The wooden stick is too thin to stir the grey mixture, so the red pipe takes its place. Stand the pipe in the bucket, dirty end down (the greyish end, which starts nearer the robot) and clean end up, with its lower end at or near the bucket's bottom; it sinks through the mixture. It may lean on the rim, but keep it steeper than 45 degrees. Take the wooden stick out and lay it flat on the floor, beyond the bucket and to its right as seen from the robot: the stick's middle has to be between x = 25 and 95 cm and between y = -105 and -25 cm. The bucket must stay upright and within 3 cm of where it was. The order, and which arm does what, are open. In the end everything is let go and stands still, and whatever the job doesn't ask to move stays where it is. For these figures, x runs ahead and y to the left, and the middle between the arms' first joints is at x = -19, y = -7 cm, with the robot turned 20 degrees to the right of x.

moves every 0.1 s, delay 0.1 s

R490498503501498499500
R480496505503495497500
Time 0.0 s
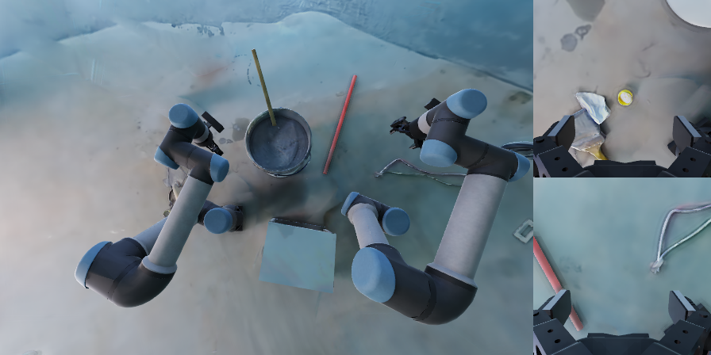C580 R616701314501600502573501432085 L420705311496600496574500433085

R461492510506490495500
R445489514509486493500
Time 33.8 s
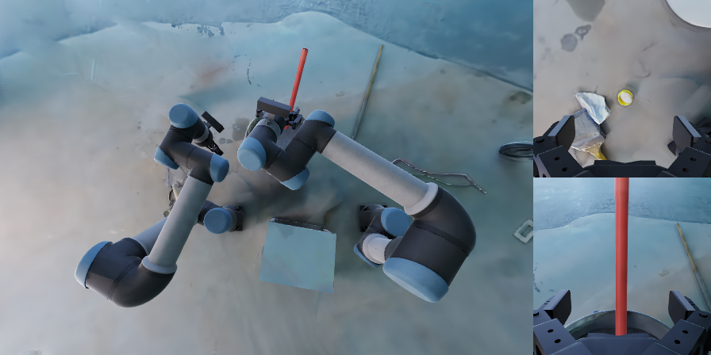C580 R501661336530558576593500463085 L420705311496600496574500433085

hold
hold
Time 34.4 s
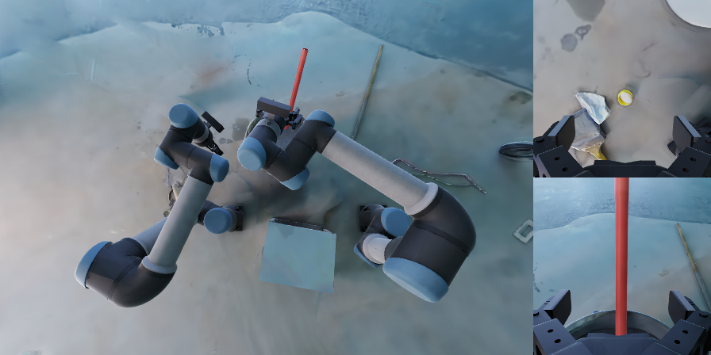C580 R501661336530558576593500463085 L420705311496600496574500433085

hold
hold
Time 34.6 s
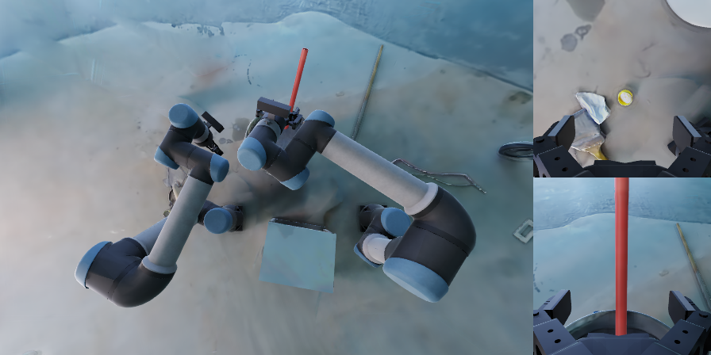C580 R501661336530558576593500463085 L420705311496600496574500433085

hold
hold
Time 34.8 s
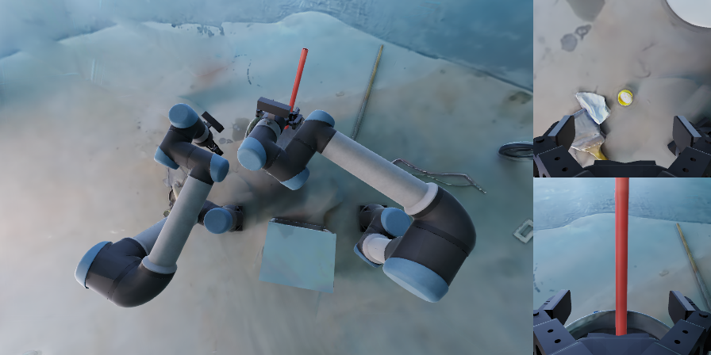C580 R501661336530558576593500463085 L420705311496600496574500433085

done
